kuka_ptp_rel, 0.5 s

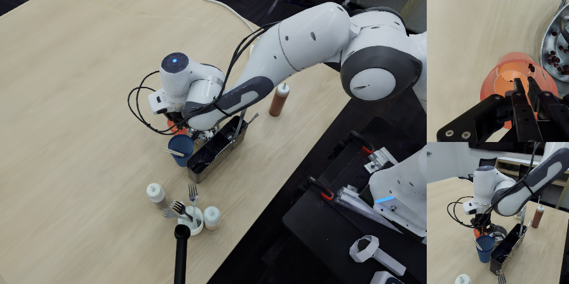R joints 16 51 13 -85 -16 139 -76, 654 331 61, 8 2 -100, -93 -36 -8, 12. Camera 211 593 921, 32 -32 -89, -69 -72 0

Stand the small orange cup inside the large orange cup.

PTP_REL {A1 -0.59, A2 -3.58, A3 0.66, A4 -1.92, A5 0.63, A6 -1.56, A7 -0.27}
GRIP(12.4)
